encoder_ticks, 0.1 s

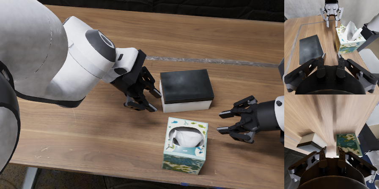R joints 0 6 -13 -145 64 127 -9, 447 -218 122, 15 69 -71, -98 19 -2, 40. L joints -16 18 2 -126 -62 127 91, 495 -11 128, -12 -69 -71, -97 22 -4, 41. Camera 88 -16 796, 54 5 -84, 10 -100 0
2052,2114,1901,403,2780,3493,1949,40,1869,2257,2068,618,1339,3490,3089,41

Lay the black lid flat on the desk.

2050,2165,1897,462,2785,3507,1999,40,1895,2369,2094,780,1429,3411,3040,40
